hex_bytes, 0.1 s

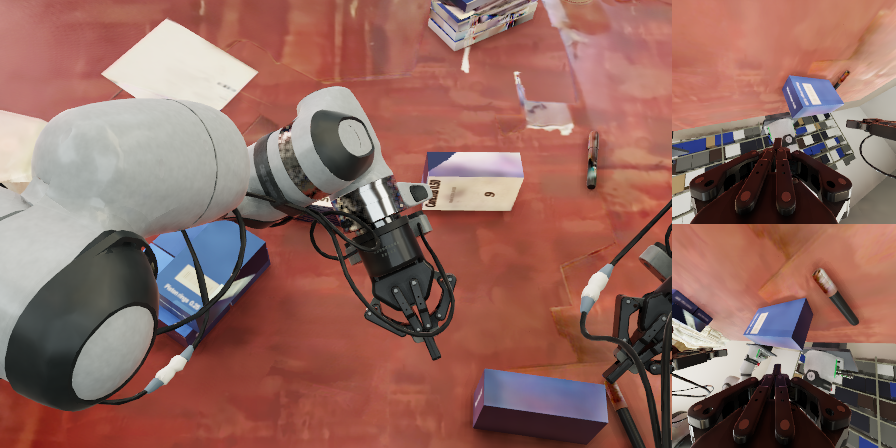R 347 796 334, -69 52 -51, 71 34 -62, 0. L 124 795 366, 41 52 -75, 91 -32 27, 0. Camera 953, 0 82 58, 100 0 0

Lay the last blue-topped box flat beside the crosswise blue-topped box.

80D8317F67F67F4804FFF80B8138337F97F17E8FFA
